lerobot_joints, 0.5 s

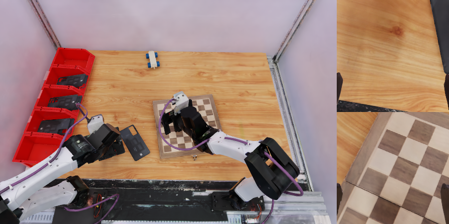R joints 42 85 38 20 7 7, 317 -45 104, 74 51 -45, 55 -84 -4, 92. L joints -43 54 38 -52 -22 -57, 166 202 94, 52 4 -85, 29 -95 13, 91. Camera -157 -26 992, 49 0 -87, 2 -100 1
{"right_j1.pos": 42.0, "right_j2.pos": 84.6, "right_j3.pos": 38.0, "right_j4.pos": 20.1, "right_j5.pos": 6.5, "right_j6.pos": 6.6, "right_grip.pos": 99, "left_j1.pos": -42.7, "left_j2.pos": 53.7, "left_j3.pos": 38.2, "left_j4.pos": -51.9, "left_j5.pos": -22.5, "left_j6.pos": -57.1, "left_grip.pos": 99}

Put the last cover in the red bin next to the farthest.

{"right_j1.pos": 42.0, "right_j2.pos": 84.6, "right_j3.pos": 38.0, "right_j4.pos": 20.1, "right_j5.pos": 6.5, "right_j6.pos": 6.6, "right_grip.pos": 100, "left_j1.pos": -58.4, "left_j2.pos": 72.1, "left_j3.pos": 42.4, "left_j4.pos": -47.3, "left_j5.pos": -37.1, "left_j6.pos": -86.9, "left_grip.pos": 100}
